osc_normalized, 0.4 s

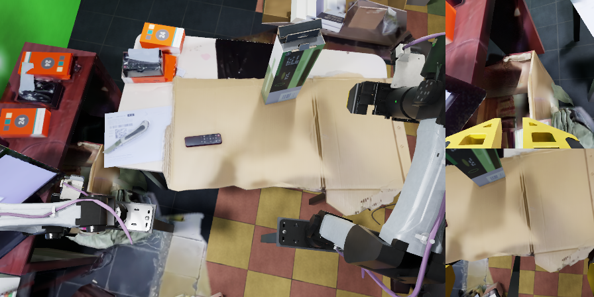R 274 -327 500, 44 1 -90, -2 -100 -2, 93. L 88 499 47, 75 25 -62, -1 -92 -39, 11. Camera -43 -13 1088, 29 2 -96, 10 -100 1

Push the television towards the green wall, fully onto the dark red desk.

[0.000, 0.000, 0.000, 0.000, 0.000, 0.000, -1.00, -0.208, 0.201, -0.092, 0.263, 0.011, 0.148, 0.79]
